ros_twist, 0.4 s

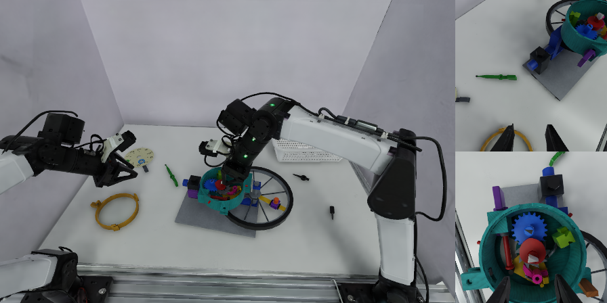R 250 5 201, 11 37 -92, 96 -28 1, 44. L 248 282 211, 44 -60 -67, -81 -59 -1, 25. Camera -174 11 666, 75 0 -66, 2 -100 2

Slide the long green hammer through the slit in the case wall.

right_twist: {linear: {x: 0.046, y: -0.094, z: 0.022}, angular: {x: 0.11, y: 0.03, z: -0.09}}
right_gripper: {position: 0.043}
left_twist: {linear: {x: 0.028, y: -0.005, z: -0.011}, angular: {x: -0.03, y: 0.27, z: 0.21}}
left_gripper: {position: 0.024}
